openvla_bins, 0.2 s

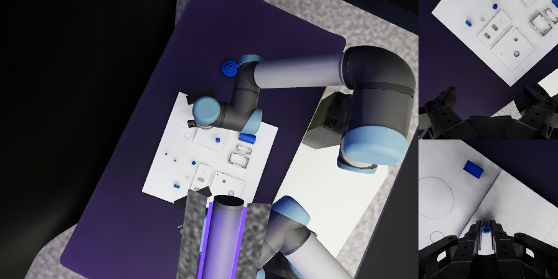R -10 -60 1305, 0 8 100, 97 -25 2, 11. L -9 216 1023, 2 12 99, 91 -41 3, 85. Camera 1343, 0 -8 -100

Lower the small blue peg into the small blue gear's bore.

128 128 127 128 126 128 0 128 128 128 128 128 128 255
